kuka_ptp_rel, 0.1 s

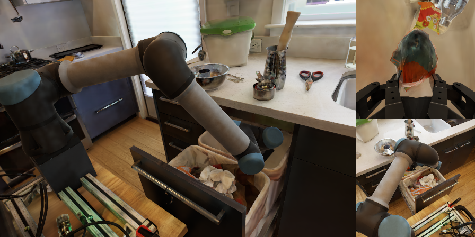R joints -234 -7 61 -121 -51 33, 628 -370 -302, 33 62 -71, -94 19 -27, 44. Camera -103 -733 382, 60 62 -51, 65 -75 -13

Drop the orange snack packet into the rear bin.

PTP_REL {A1 0.96, A2 2.33, A3 -4.36, A4 2.59, A5 -5.34, A6 1.12}
GRIP(4.6)
